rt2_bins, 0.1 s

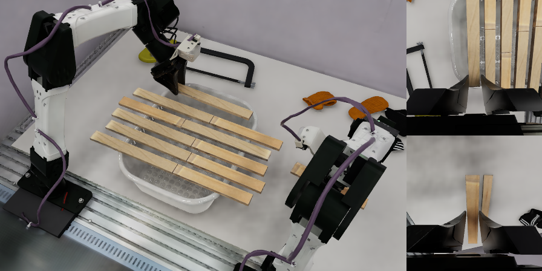R 296 -323 84, 16 46 -87, 99 -12 12, 28. L 363 120 166, -3 -68 -74, -100 2 2, 30. Camera -300 -279 904, 56 28 -78, 44 -90 0

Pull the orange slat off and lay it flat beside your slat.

0 129 128 120 128 127 128 213 128 128 128 128 128 128 138
